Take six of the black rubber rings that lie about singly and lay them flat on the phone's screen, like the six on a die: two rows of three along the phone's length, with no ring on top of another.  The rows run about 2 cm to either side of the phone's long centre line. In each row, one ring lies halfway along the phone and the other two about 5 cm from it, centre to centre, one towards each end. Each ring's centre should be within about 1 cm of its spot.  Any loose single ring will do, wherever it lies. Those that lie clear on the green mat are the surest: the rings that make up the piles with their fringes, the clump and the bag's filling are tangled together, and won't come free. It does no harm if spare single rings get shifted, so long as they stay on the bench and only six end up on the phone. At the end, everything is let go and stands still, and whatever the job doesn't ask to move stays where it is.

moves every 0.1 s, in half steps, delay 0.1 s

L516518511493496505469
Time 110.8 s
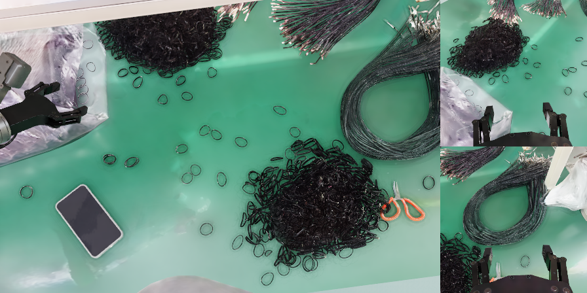C570 R616671307505559581600498496073e576663189 L429672341554556563576500435073e402652223

L532538523487494508469
L547542528485494509479
L548542530485494509495
L548542530486494511500
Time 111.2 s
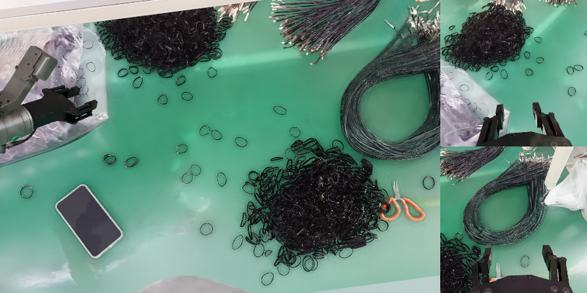C570 R616671307505559581600498496073e576663189 L436681346546566559580498440043e403654229

L546542531486494511500
L548542530485494509500
L546542531485494509500
L546542531485494509500
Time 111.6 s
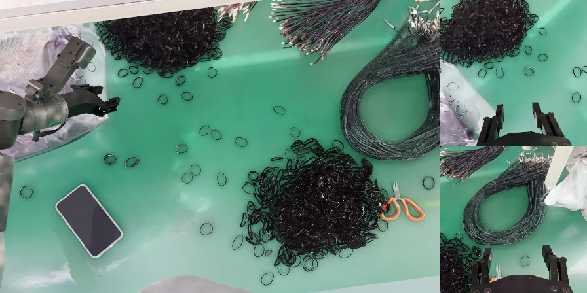C570 R616671307505559581600498496073e576663189 L444690351537576554584498445043e407657240

L546542531485494509500
L546542531486492511500
L548540530486492511500
L550540530483494509500
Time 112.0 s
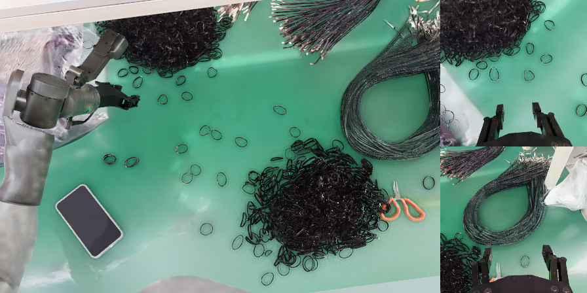C570 R616671307505559581600498496073e576663189 L453699357530583548586498450043e411657252

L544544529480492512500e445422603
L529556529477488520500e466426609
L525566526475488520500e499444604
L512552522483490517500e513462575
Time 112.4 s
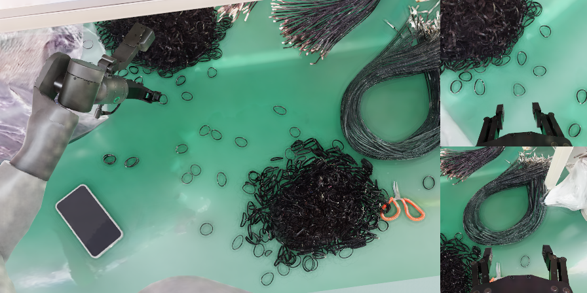C570 R616671307505559581600498496073e576663189 L462708361524589539589496454043e410651265

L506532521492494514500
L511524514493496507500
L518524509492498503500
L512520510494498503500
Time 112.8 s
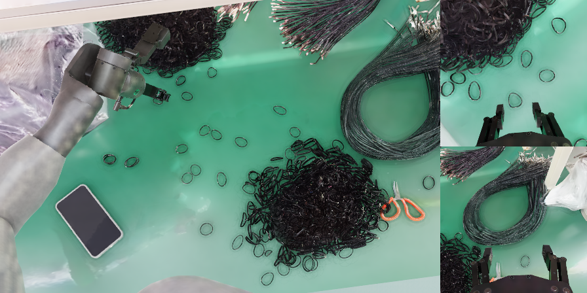C570 R616671307505559581600498496073e576663189 L464713365517592534590499457043e414648275

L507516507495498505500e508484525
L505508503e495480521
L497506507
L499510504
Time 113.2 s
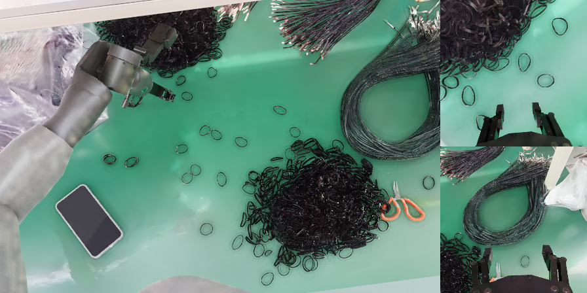C570 R616671307505559581600498496073e576663189 L465716366515593532591500458043e415646278

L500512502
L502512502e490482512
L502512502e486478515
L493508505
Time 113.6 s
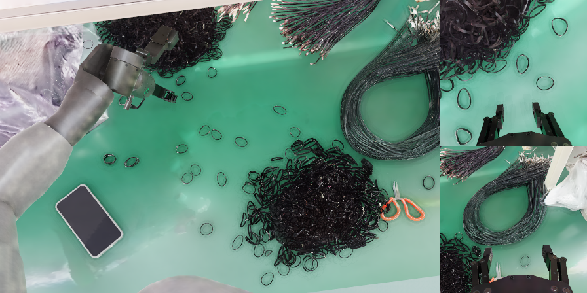C570 R616671307505559581600498496073e576663189 L466718366515593532591499458043e415644279

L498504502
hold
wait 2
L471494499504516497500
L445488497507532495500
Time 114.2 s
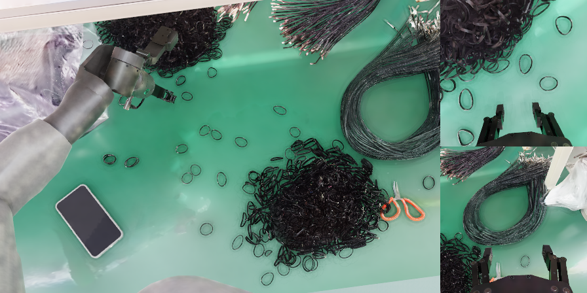C570 R616671307505559581600498496073e576663189 L466718366519593532589498454043e411640280

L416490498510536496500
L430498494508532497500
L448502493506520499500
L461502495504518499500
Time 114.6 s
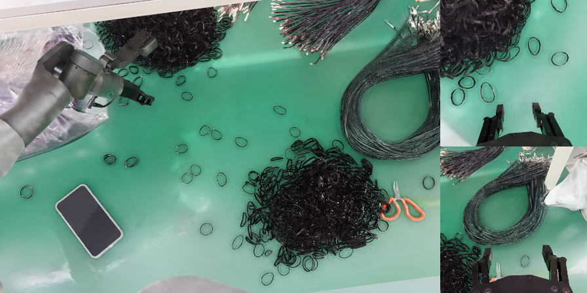C570 R616671307505559581600498496073e576663189 L452717366528590533577499436043e399630278

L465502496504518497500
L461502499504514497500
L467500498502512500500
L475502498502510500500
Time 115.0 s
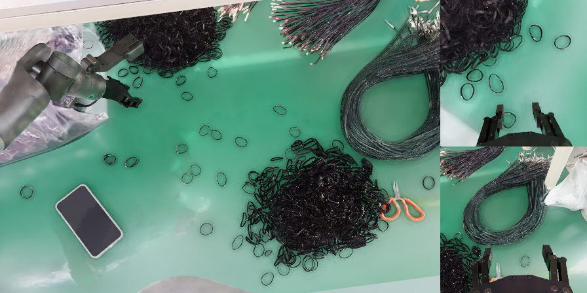C570 R616671307505559581600498496073e576663189 L446717365534589531568499427043e396627277

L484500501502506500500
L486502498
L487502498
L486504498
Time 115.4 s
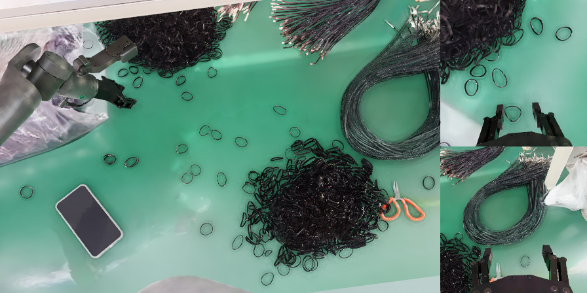C570 R616671307505559581600498496073e576663189 L444717365535588531566500425043e395625276

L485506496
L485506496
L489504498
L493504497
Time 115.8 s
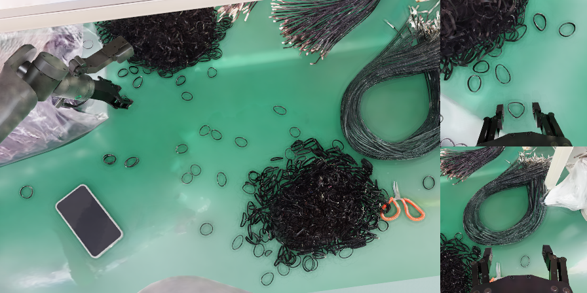C570 R616671307505559581600498496073e576663189 L442718365535588531567500425043e394625276

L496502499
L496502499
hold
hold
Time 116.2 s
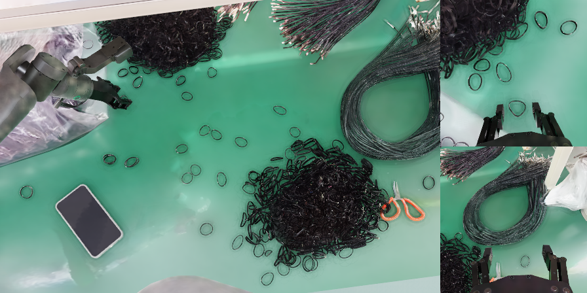C570 R616671307505559581600498496073e576663189 L441718365535588531567500425043e394625276

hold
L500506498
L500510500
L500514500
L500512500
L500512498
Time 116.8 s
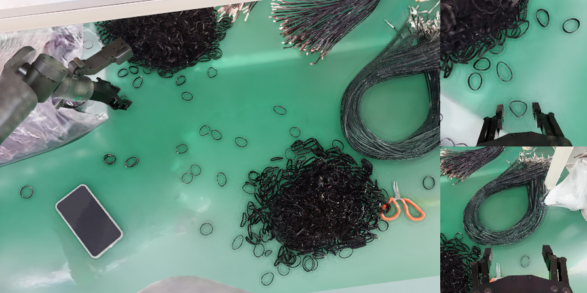C570 R616671307505559581600498496073e576663189 L441720365535588531567500425043e395626276

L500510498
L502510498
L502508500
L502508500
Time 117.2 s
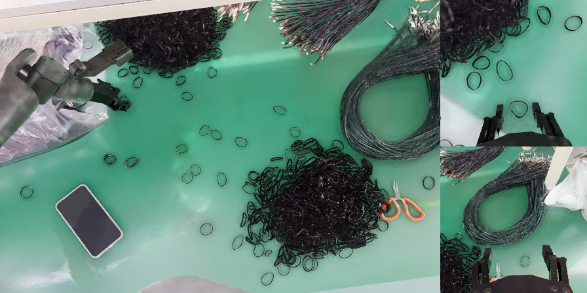C570 R616671307505559581600498496073e576663189 L441721365535588531567500425043e395626276

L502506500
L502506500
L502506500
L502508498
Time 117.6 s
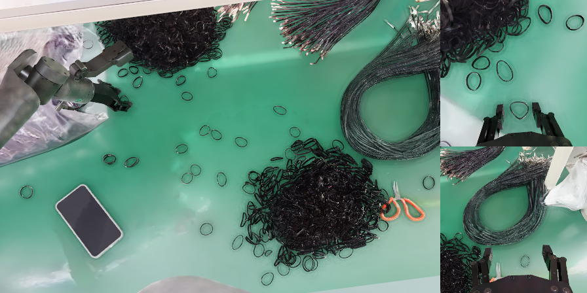C570 R616671307505559581600498496073e576663189 L441722365535588532567500425042e396627277

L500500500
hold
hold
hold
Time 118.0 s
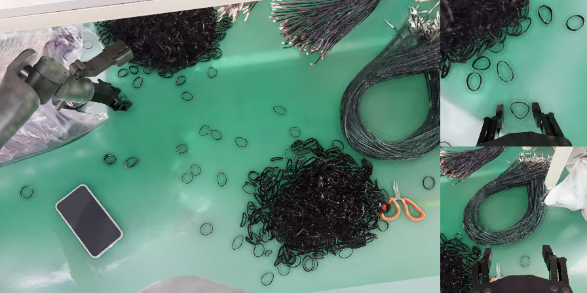C570 R616671307505559581600498496073e576663189 L441722365535588531566500425042e396627277

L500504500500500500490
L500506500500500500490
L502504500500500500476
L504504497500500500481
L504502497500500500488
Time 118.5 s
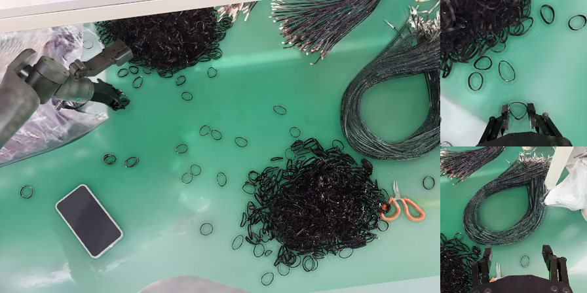C570 R616671307505559581600498496073e576663189 L441722366535588532567501425026e396627277

L504502497500500500490
L502502498500500498490
L502502498500500498490
hold
